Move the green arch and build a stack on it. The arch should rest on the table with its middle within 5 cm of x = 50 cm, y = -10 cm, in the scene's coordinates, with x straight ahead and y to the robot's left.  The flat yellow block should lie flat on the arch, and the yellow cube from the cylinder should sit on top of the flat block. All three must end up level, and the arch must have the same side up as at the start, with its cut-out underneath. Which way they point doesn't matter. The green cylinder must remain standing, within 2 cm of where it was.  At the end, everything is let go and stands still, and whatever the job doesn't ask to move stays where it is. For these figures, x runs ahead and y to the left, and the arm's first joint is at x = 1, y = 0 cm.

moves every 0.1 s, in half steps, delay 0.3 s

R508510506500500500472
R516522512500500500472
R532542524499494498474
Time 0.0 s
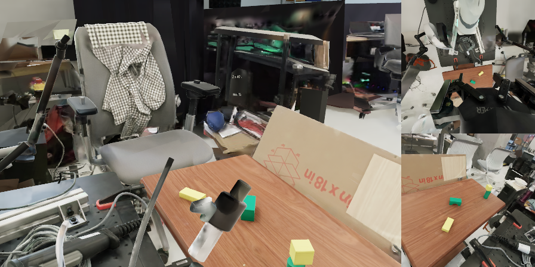C522 R469506376488598512466484593088e362444338

R546560537499490498485
R544558537499490498495
R549564540499484498500
R551566542501478496500
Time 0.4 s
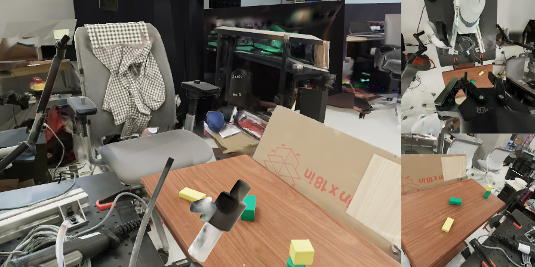C522 R472509378488599512465485593060e364443339

R556570544501474496500
R545556535501480496500
R545556535501478496500
R550560536501476496500
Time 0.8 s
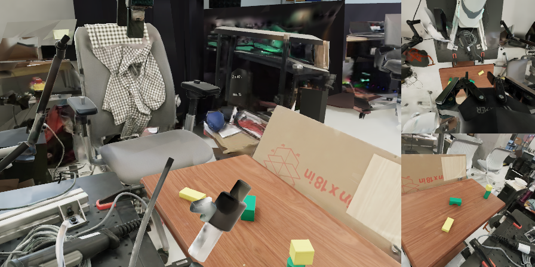C522 R478519383488599510457486589060e372438340

R555566541500474494500
R545554533501478496500
R547558534501478496500
R552560535501476496500
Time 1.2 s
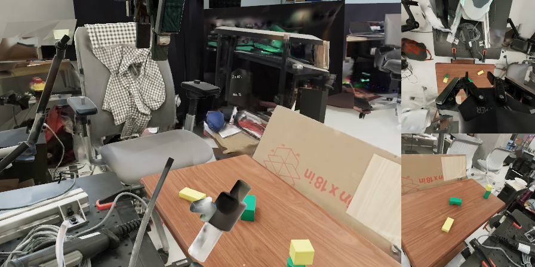C522 R485527389489599508448487584060e381435343

R559564539500474494500
R549552532501478496500
R553554535501478496500
R558556537501476496500
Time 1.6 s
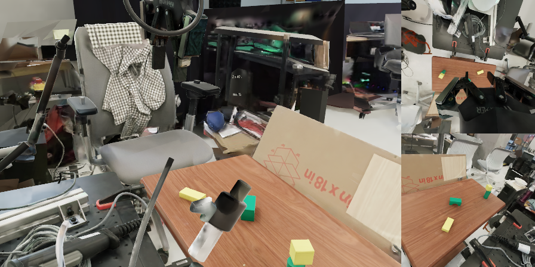C522 R490535393490599507440488579060e389432346

R566562542501474496500
R555550534501478496500
R558554536501478498500
R561558539501476496500
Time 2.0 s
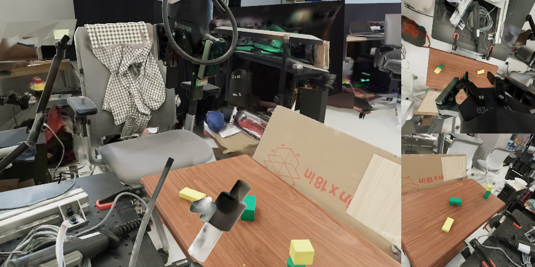C522 R496545399491600505430490571060e400431352

R564564544503474495500
R554552537503480497500
R555556539501480498500
R559560539501478496500
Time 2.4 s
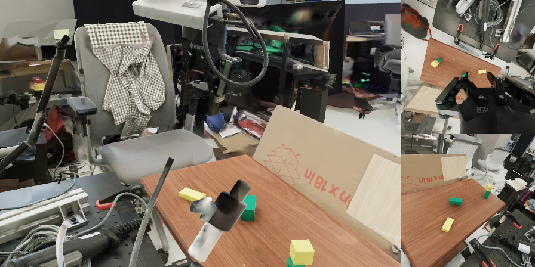C522 R503554403493600503422492562060e411431358

R564566544503474495500
R555554539503480495500
R555560539503480495500
R555562541503478495500
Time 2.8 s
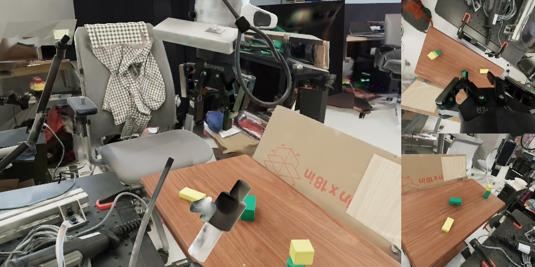C522 R508562407493600502416494555060e420432364

R559570546503474495500
R550556538501478496500
R551562540501478496500
R553568539503476495500
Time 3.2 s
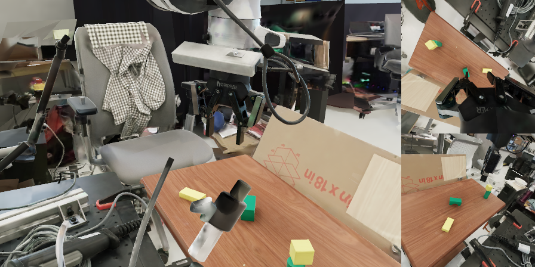C522 R515572412495600501410495544060e430436372

R556574542502474493500
R547562534503480495500
R547568533503482495500
R546568531503482495500
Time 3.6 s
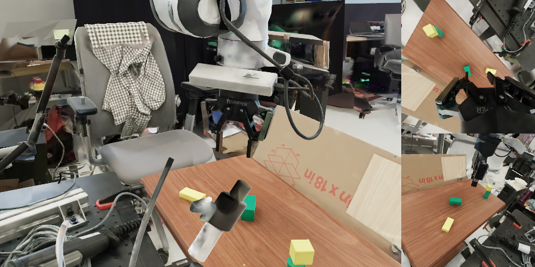C522 R520582417497600500406497533060e439441378

R546566529503484495500
R541560526503486495500
R535542519503490497500
R529536515503492497500
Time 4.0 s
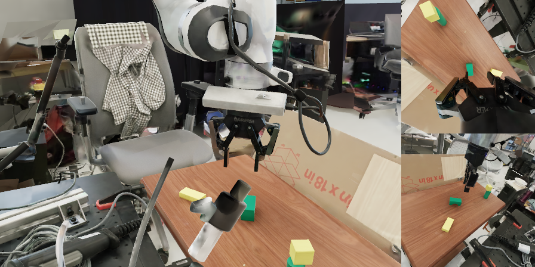C522 R524591420498600499403498526060e445447383

R526528511503494497500
R523526508503496497500
R521522507503496497500
R521520507505498496500
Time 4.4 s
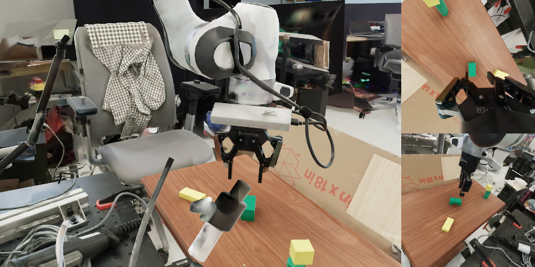C522 R526598423498600498402499521060e450452386

R521518507505498496500
R519518507
R519518507
R517512508
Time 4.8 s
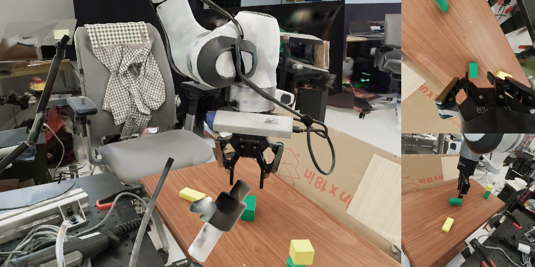C522 R527602423499600498402499520060e453455388

R517508508
R516502506
R516498506
R514498504
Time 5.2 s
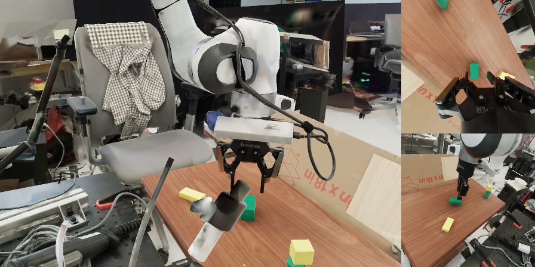C522 R528605423499600498402499520060e454456388

R514498504
R511498503
R507500502
hold
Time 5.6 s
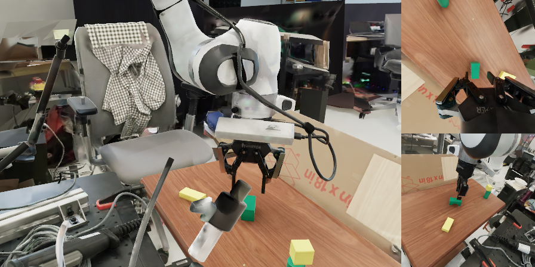C522 R529605424499600499402500520060e454456388

hold
hold
hold
hold
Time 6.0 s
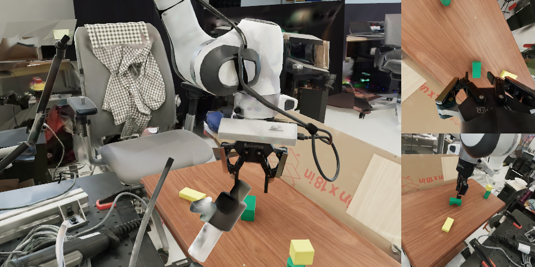C522 R530605424500600500402500520060e455457388

R501510502
R499522504498498501500
R500538506
R500548508
R502548508500496500500
R502542508
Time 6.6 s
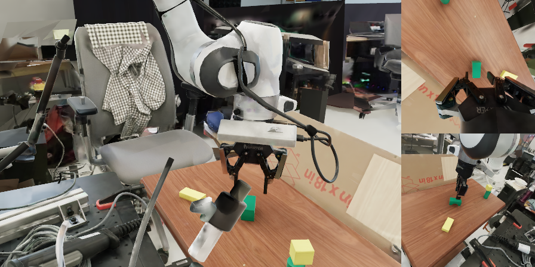C522 R529606424500600500402500519060e456458388

R504532505
R505524503
R504518501
R504518501
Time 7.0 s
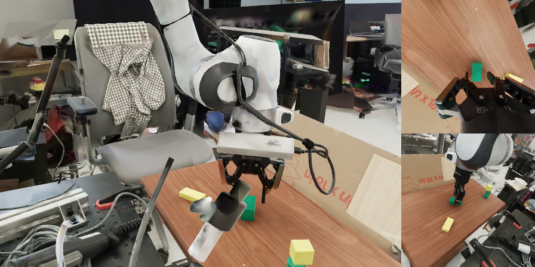C522 R529614425499600500402499518060e459462390

R502518501
R502518501
R500514500
R502508499
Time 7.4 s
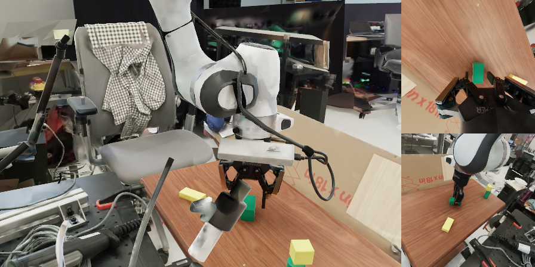C522 R529616426500600500402500518060e460464391

hold
hold
hold
hold
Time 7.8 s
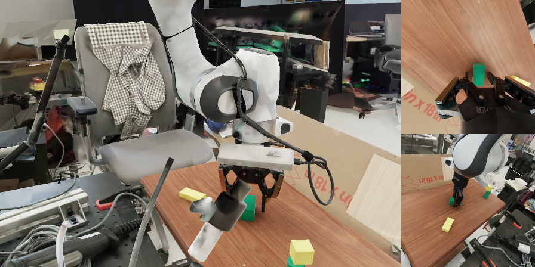C522 R529618425500600500402500518060e461465391

hold
R498498501500500500460
R498498501500500500460
R498498501500500500460
R500498500500500500460
R499498498500500500463
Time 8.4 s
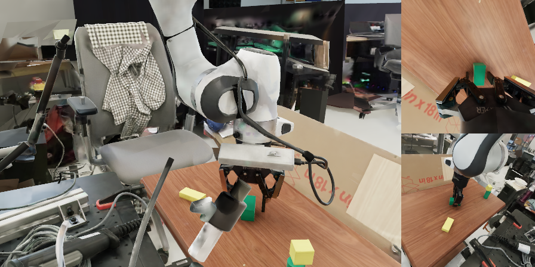C522 R529618426500600500402500518047e461466391

R499498498500500500470
R499484498500500500471
R499470498500500500471
R495454483500510500490
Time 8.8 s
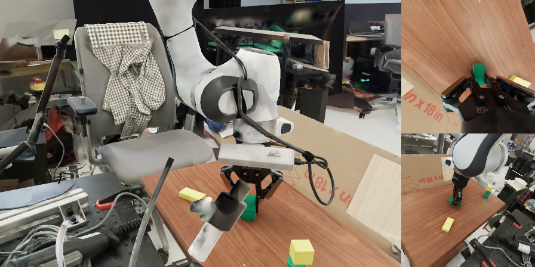C522 R529618426500600500402500518029e461465391

R493440467498520501490
R484444451499536502490
R474454439497548503490
R469464436497556503490
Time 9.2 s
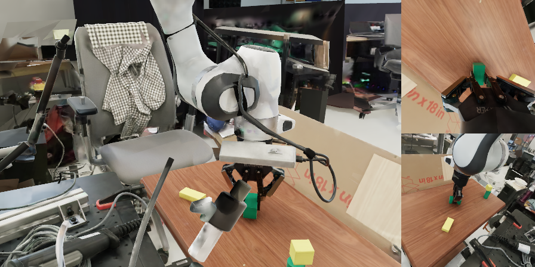C522 R531616426501600501402500519029e460464391

R468474438497558503490
R469478440497560503490
R472480444497560503490
R472482446498560501490
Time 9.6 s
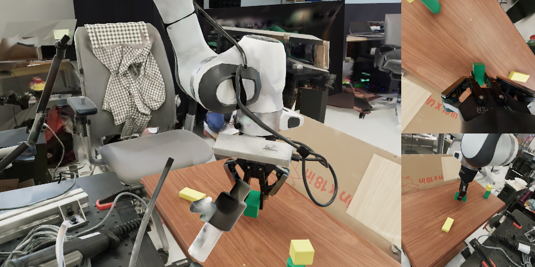C522 R531611417500600501409500542029e458460388

R475482447498560501490
R475484449498560499490
R475484449498560499490
R475486449498560499490
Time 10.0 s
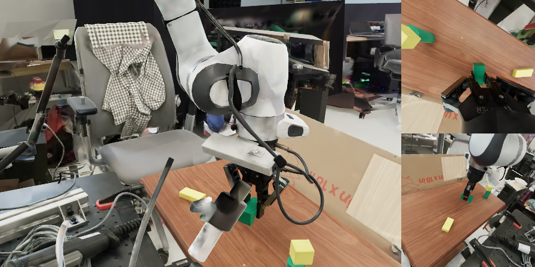C522 R529610410499600501423499564029e457458387

R475486449498560499490
R478488450498560499490
R478490450498558499490
R478492452498558499490
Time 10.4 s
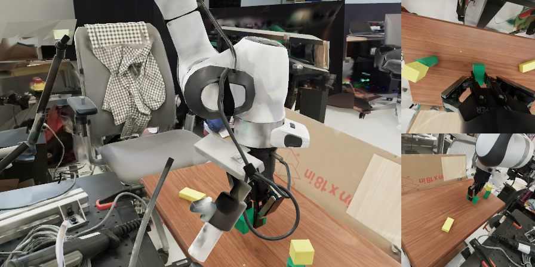C522 R527610401499600501447499585029e456456385

R478494452498560499490
R477502455498550499490
R478508460498540501490
R481512468498530501490
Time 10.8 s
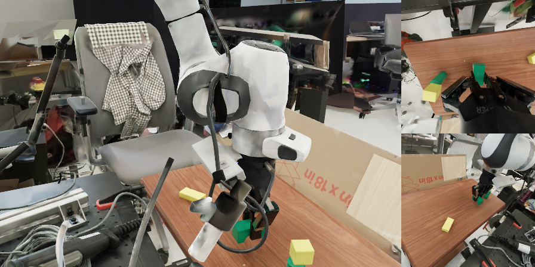C522 R526611393500600501473499596029e455455385

R486514473498524501490
R490518480498516499490
R494520487498512499490
R494522493498508499490
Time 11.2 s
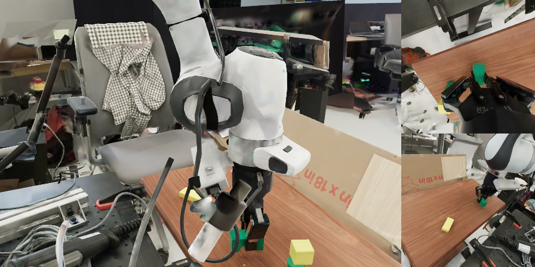C522 R523613388499600501488499599029e456456384

R496522499498506501490
R496522501
R498518501
R502514501499506498490
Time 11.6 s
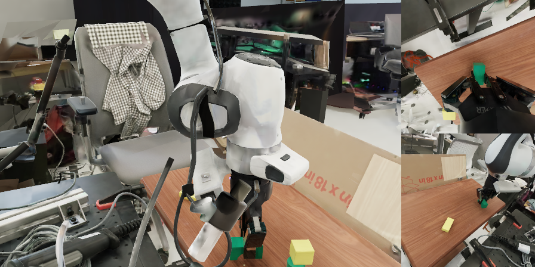C522 R523616386500600500491500600029e457457385

R505508503
R505504503
R505502503
R505502503
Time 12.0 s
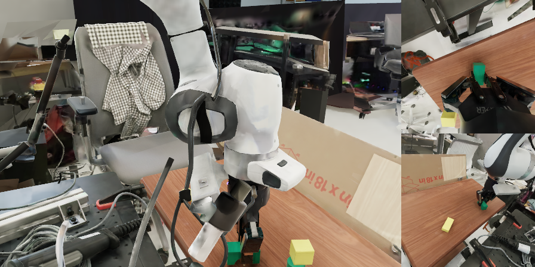C522 R522617386500600500491500600029e458458385

R503502503
hold
hold
hold
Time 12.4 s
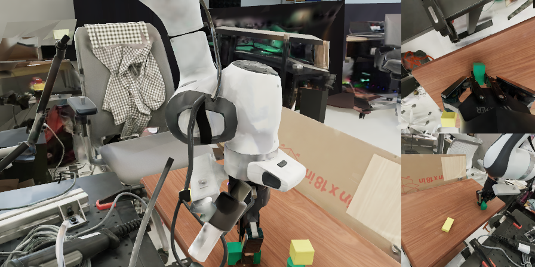C522 R523618386500600500492500600029e458458385

hold
hold
hold
R499500498500500500531
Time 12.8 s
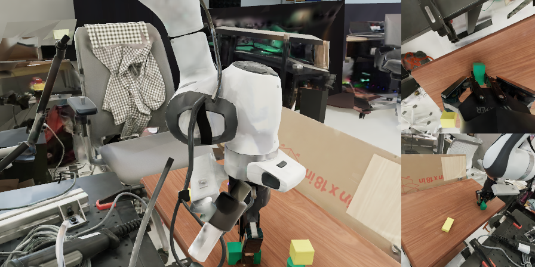C522 R523618386500600500493500600029e458459385

R499502498500500500531
R499502498500500500531
R499502498500500500523
R500486500500500500513
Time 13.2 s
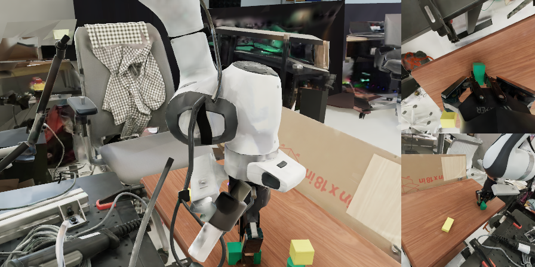C522 R523618386500600500494500600033e458459385

R500472500
R495438505501502502500
R491404511501506502500
R474398534501514502500
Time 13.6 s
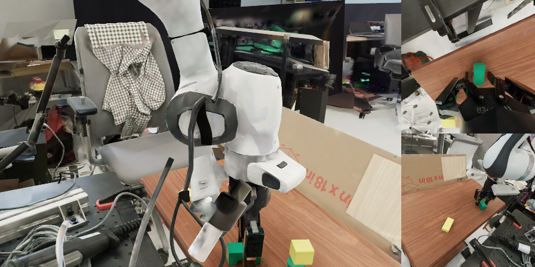C522 R523618386501600500494500600060e458458385

R454404559501522504500
R435420572499526504500
R427448579500528506500
R425468579500530506500
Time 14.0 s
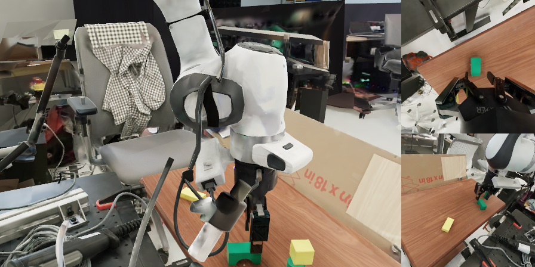C522 R526609389502600500499500600060e453454385

R428482576500530506500
R442488552497522505500
R446488553497524505500
R447488556499526504500
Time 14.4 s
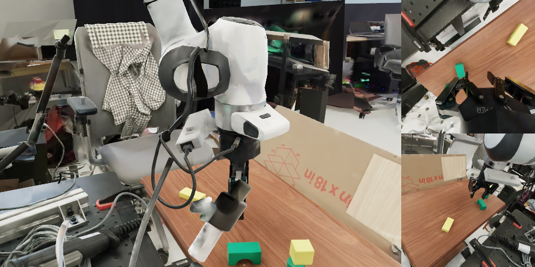C522 R519602403502600501514499599060e445449389

R444488566499528504500
R450488552499522504500
R447488556499524504500
R447490561499526504500
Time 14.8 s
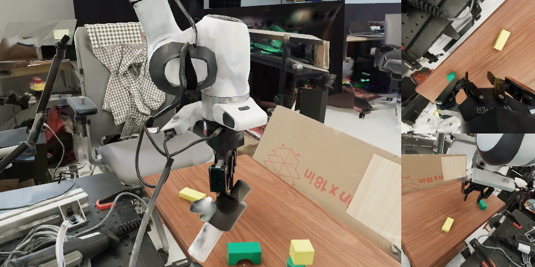C522 R513602413502600501527499596060e441449393

R445490570499530504500
R453492555500522506500
R454500559498524507500
R459506555498524507500
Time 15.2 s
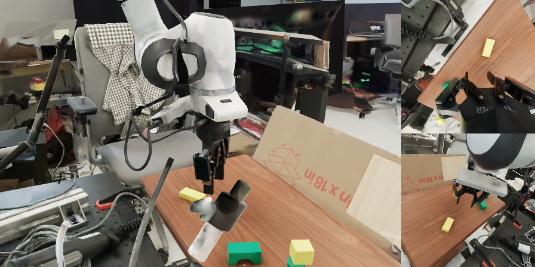C522 R507602425503600501541498591060e436449397

R464512556497524505500
R469514550497522505500
R476514534497516503500
R483520521497510503500
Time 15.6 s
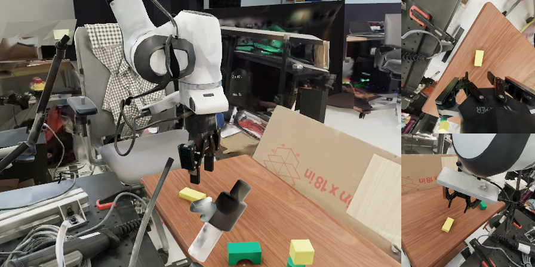C522 R501602433502600501550498587060e433449400

R488524510499506504500
R491526507
R493524506
R496522507499502502500
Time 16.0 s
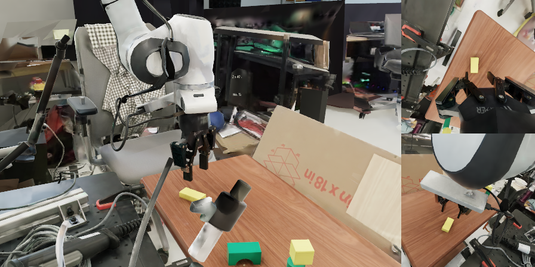C522 R498604439502600500556499583060e432451404

R498520509
R498520509
R498520509
R498516507
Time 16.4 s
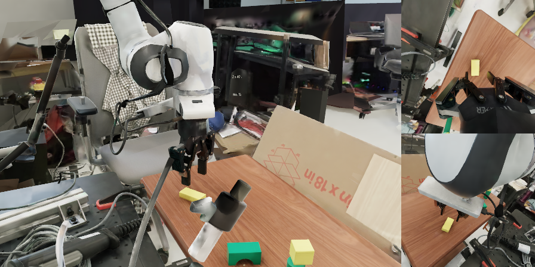C522 R497608440500600499557500582060e433453406

R499510504
R499504502
hold
hold
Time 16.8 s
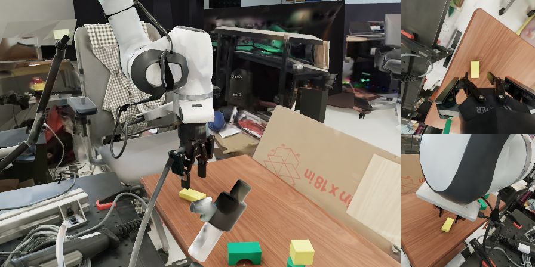C522 R497610440500600499557501582060e433455408

hold
hold
hold
hold
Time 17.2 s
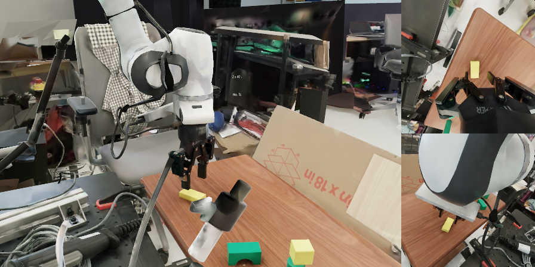C522 R497611441500600499558500581060e434455408

hold
R499508498
R499514498
R499524496500496500500
R501530496
R503530497499494498500
R503528497499494498500
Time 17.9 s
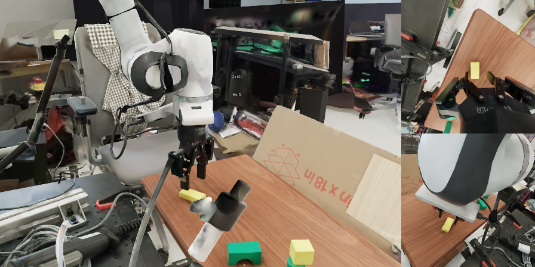C522 R496611441500600500558500581060e434456408

R506520498
R506518498
R506518498
R504520499
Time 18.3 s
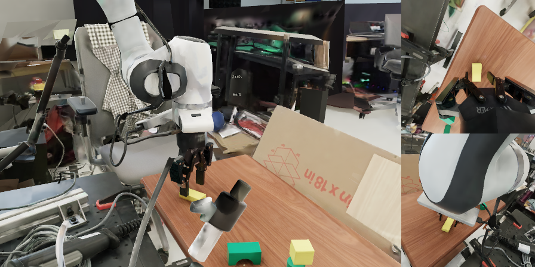C522 R496615440499600499557501582060e436458410

R504516499
R504512501
R504508501
R504504501
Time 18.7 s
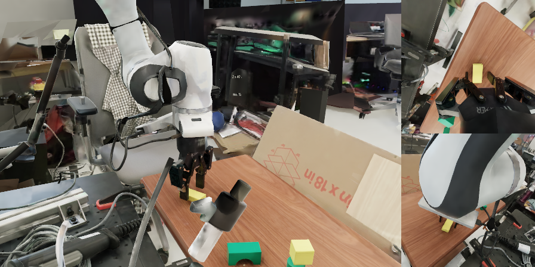C522 R496617440499600500556501583060e437459410

R504502501
R506502500
R504502499
hold
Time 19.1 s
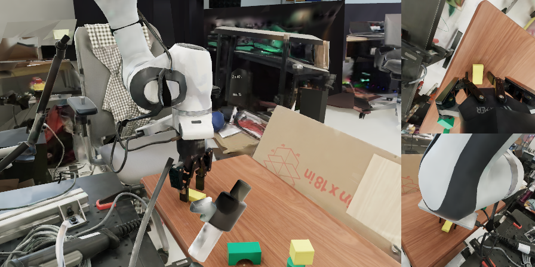C522 R496618440499600500556501583060e437460411

hold
hold
hold
hold
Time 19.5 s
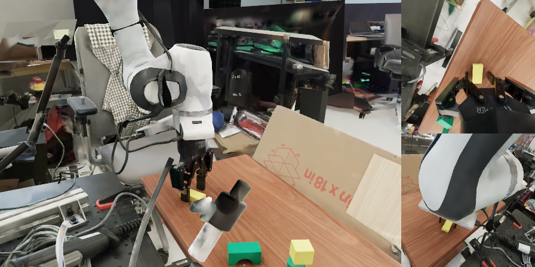C522 R496619440500600500556500583060e438460411

hold
R500498500500500500460
R500498500500500500460
R500498500500500500460
R500498500500500500460
R500498500500500500463
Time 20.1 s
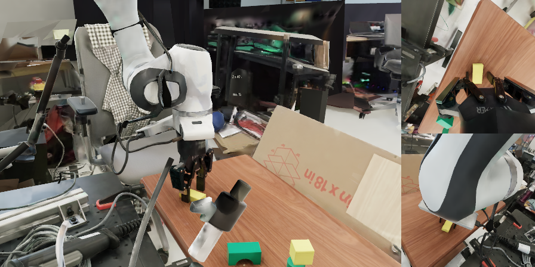C522 R496619440500600500556500583047e438460411

R500498500500500500472
R500484500500500500472
R500470500500500500472
R506442484500494500490
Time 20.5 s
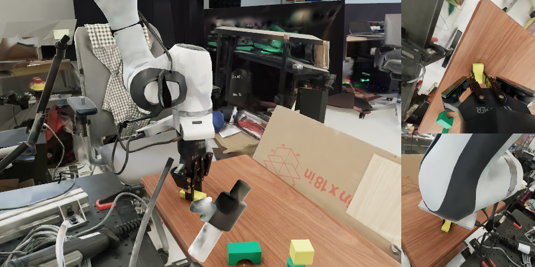C522 R497619440500600500556500583028e438460411

R512414468500490500490
R515414442499478502490
R513424420497472505490
R513438407497466505490
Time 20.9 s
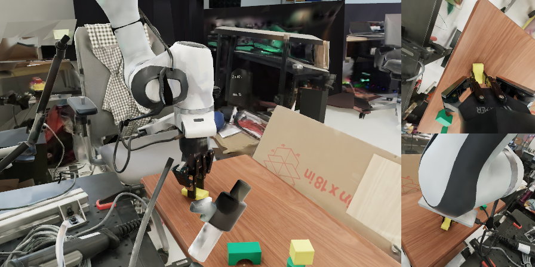C522 R499616440502600500555499584028e437459410

R502458425498474507490
R505472422498474507490
R509480421497470505490
R514484411497466505490
